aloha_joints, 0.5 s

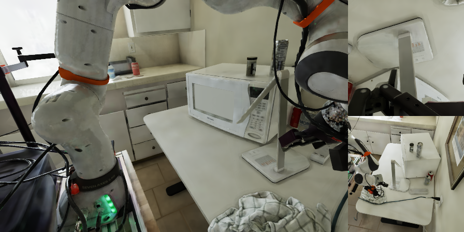R joints -16 22 -23 -110 46 114 -130, 536 -249 197, 23 50 -84, -91 42 0, 88. Camera 57 -472 518, 36 83 -42, 90 -43 -9
[-0.278, 0.379, -0.403, -1.925, 0.807, 1.984, -2.266, 1.00]

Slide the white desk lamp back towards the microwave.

[-0.279, 0.389, -0.401, -1.915, 0.809, 1.983, -2.268, 1.00]
